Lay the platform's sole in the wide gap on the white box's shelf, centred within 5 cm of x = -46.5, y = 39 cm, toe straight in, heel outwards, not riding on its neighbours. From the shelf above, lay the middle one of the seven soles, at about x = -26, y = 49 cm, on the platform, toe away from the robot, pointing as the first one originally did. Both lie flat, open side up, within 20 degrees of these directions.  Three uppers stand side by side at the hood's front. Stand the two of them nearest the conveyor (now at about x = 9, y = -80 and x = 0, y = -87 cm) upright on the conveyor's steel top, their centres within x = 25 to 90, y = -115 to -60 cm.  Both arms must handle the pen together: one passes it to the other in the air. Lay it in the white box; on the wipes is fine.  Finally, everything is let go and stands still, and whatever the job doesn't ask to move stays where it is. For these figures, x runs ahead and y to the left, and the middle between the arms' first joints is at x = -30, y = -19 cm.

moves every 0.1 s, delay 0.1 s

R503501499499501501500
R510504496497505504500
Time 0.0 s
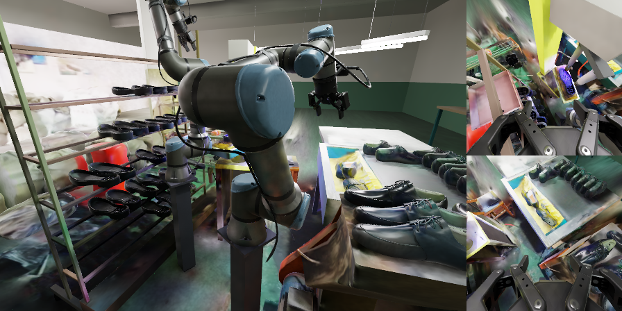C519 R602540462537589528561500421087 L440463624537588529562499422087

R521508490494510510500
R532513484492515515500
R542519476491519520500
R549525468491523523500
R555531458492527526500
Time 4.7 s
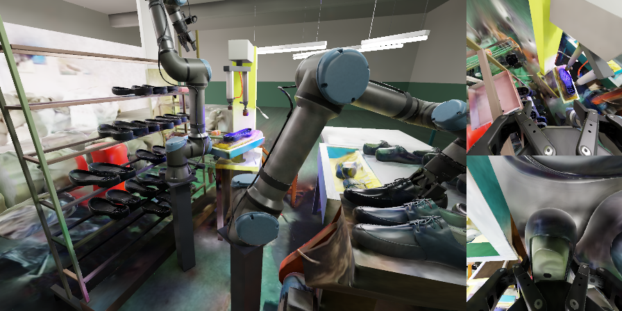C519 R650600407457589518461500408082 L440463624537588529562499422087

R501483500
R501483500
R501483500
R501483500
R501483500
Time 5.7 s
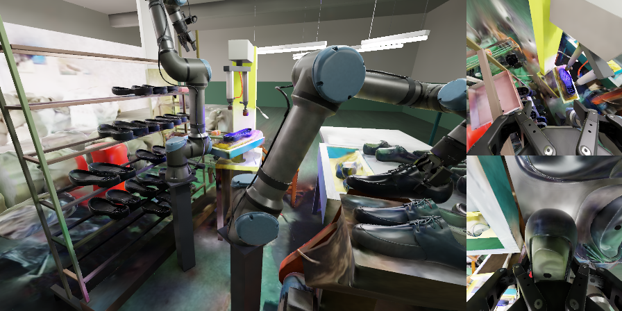C519 R650587407457589518461500408082 L440463624537588529562499422087

R500495500
R500498500
R500498500
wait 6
R502495505501504501490
R507484518503513503490
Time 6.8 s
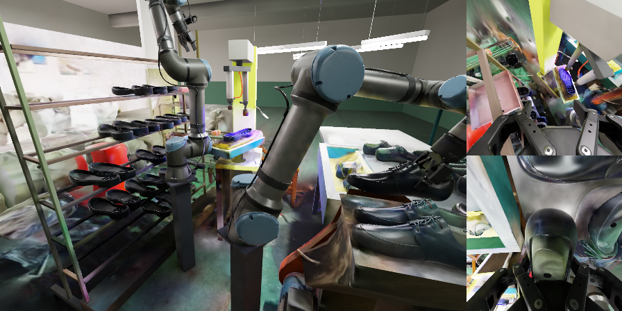C519 R650585408458589518461500408082 L440463624537588529562499422087

R513468534505525506490
R517459542507531510490
R517458540507530511490
R513469528506521509490
R507486513503511505490
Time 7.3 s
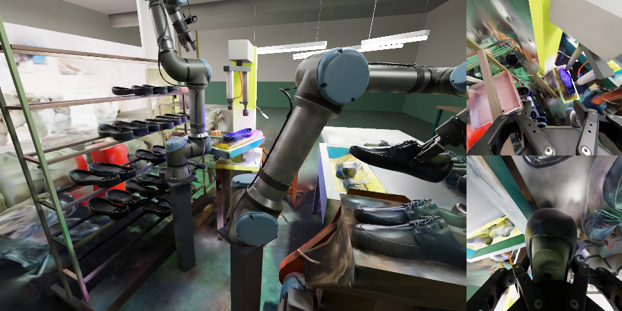C519 R656569423459581543428500431082 L440463624537588529562499422087

R503497503501503502490
hold
hold
hold
hold
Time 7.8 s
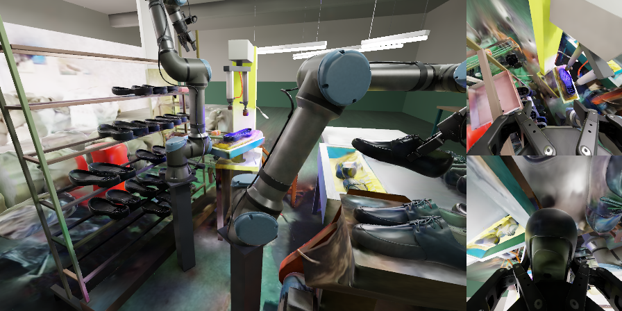C519 R656568424459580545426500433082 L440463624537588529562499422087

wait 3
R502501501
R508504503499502499490
R518509506497505499490
R529514509495507499490
R538519512494509499490
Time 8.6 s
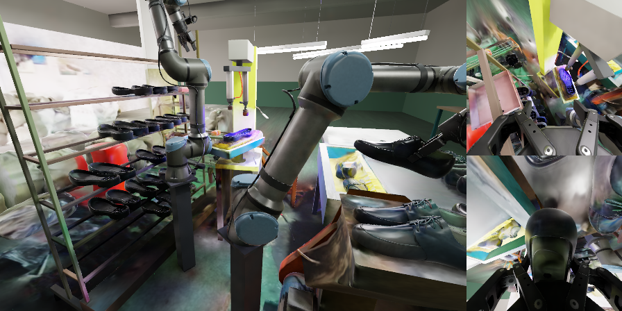C519 R662571426462581544423498437082 L440463624537588529562499422087

R546521516493511498490
R553525519493514498490
R558527523493516498490
R562530526494518498490
R563531530494519497490
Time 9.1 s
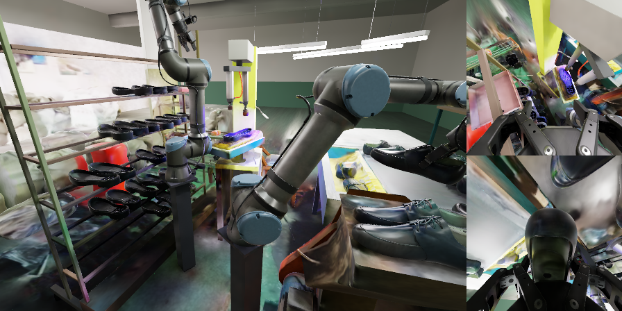C519 R686582435474587542411495456082 L440463624537588529562499422087

R564532532495520497490
R564532535496521497490
R563533537498521497490
R561532539499521497490
R557531540500521497490
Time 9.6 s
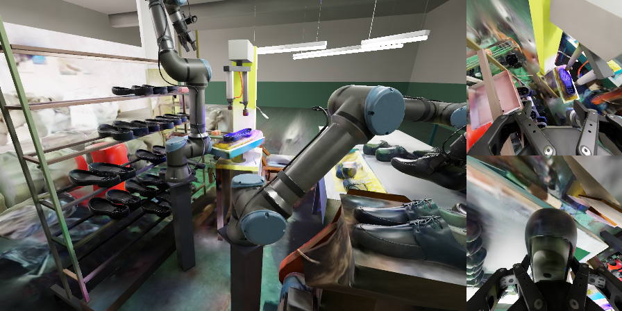C519 R714597452492590543401498487082 L440463624537588529562499422087

R553529540501521498490
R547528539502520498490
R543526537503518498490
R537523534504517498490
R532520531505515499490
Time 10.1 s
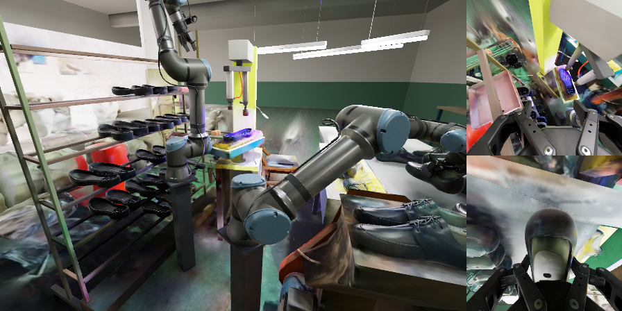C519 R736610469508588546402500518082 L440463624537588529562499422087

R526517527504513499490
R521513522504510499490
R514509516503507499490
R509505509502505499490
R504501505
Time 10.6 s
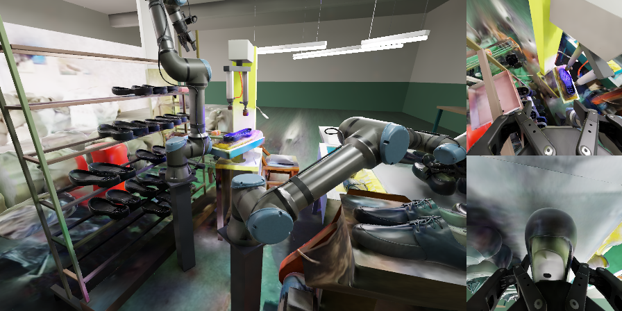C519 R744616479516586549405499533082 L440463624537588529562499422087

R502500501
hold
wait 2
R501508500
R501525500
R500533500
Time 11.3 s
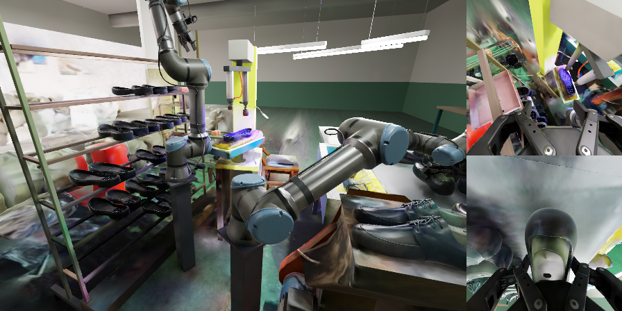C519 R745618479518585549406500533082 L440463624537588529562499422087

R499524500
R500507500
hold
hold
hold
R500500500500500500514
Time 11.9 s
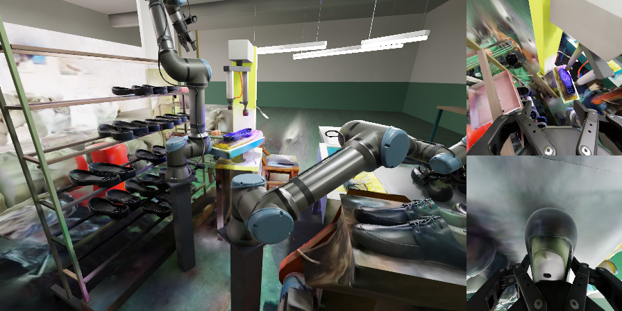C519 R744624479517586549406500534082 L440463624537588529562499422087

R500499500500500500505
R500499500500500500505
hold
hold
hold
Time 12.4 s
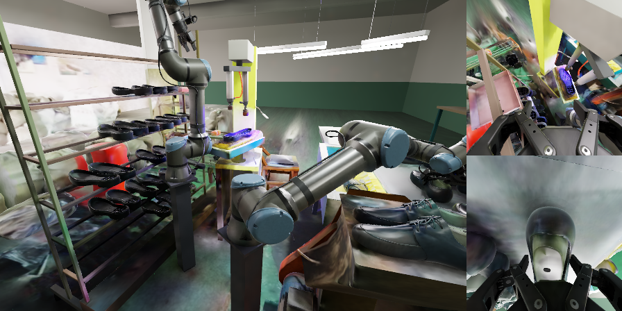C519 R744624479517585549406500533087 L440463624537588529562499422087

R500473498502500499500
R498423494507500498500
R497401491509500497500
R498433492506500498500
R499479497
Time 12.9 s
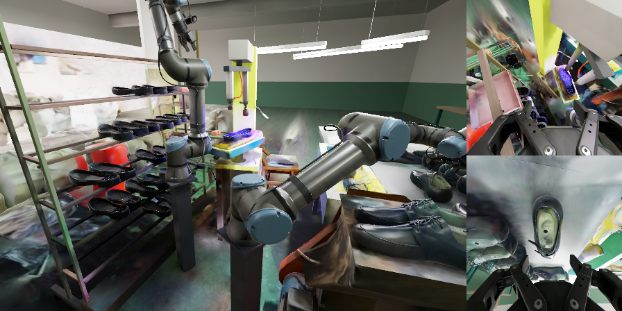C519 R743598477519581556406500533087 L440463624537588529562499422087

hold
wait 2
R500501498
R498501493498498499500
R496500486497496499500
R493499479495495498500
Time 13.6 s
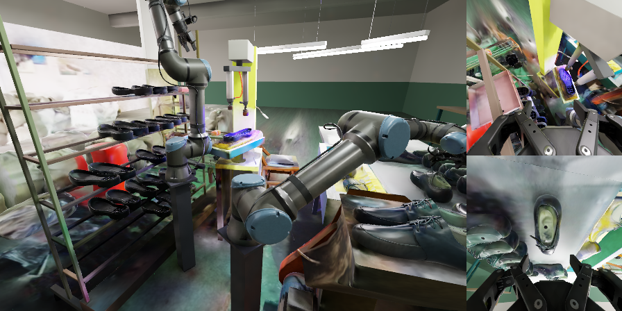C519 R743598475519582555405501531087 L440463624537588529562499422087

R490497473494493498500
R487496466493491497500
R484496460492489498500
R480496456491488498500
R475495453490486498500
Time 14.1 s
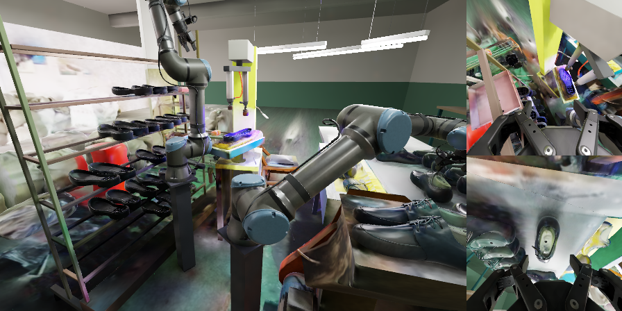C519 R737598460514587547402507517087 L440463624537588529562499422087

R471495449491484498500
R467494446491482499500
R463494444491481499500
R458492443491480500500
R454492442492479500500
